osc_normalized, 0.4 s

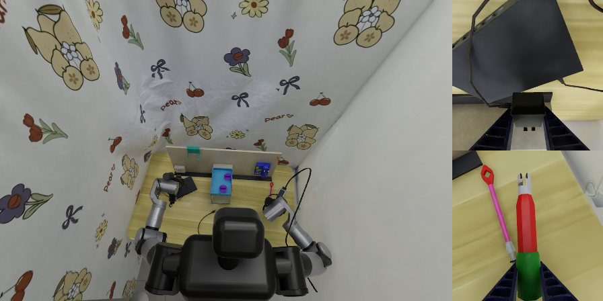R 359 -292 78, 42 -22 -88, -47 -88 0, 26. L 509 310 64, 45 -2 -89, 5 100 0, 34. Camera -82 22 1413, 52 -1 -85, 2 -100 2

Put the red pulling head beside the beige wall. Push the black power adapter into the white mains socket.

[-0.001, -0.003, -0.001, 0.000, 0.000, 0.000, 1.00, 0.047, -0.001, 0.009, 0.000, 0.000, 0.000, 1.00]
